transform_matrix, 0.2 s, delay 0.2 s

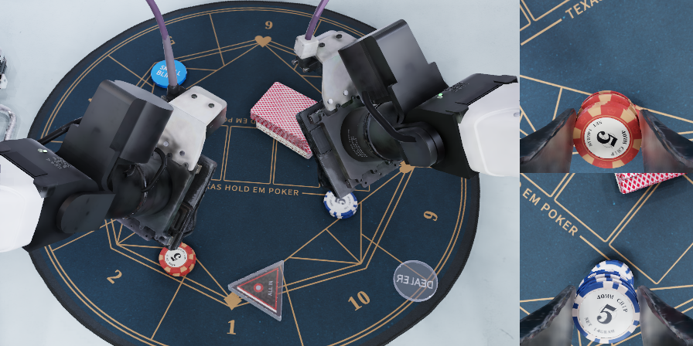R 326 -58 76, 49 38 -78, 60 -80 -1, 39. L 266 128 65, 54 -34 -77, -54 -84 -1, 39. Camera -127 16 731, 56 2 -83, 4 -100 0
right matrix: 0.627 0.603 0.494 0.326 0.467 -0.798 0.381 -0.058 0.624 -0.008 -0.782 0.076; gripper: 0.039
left matrix: 0.646 -0.540 0.539 0.266 -0.422 -0.841 -0.338 0.128 0.636 -0.009 -0.771 0.065; gripper: 0.039

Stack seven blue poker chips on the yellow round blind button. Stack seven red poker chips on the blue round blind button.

right matrix: 0.637 0.560 0.529 0.377 0.419 -0.828 0.373 -0.060 0.647 -0.016 -0.762 0.110; gripper: 0.000
left matrix: 0.663 -0.491 0.565 0.329 -0.377 -0.871 -0.315 0.134 0.647 -0.004 -0.763 0.077; gripper: 0.000
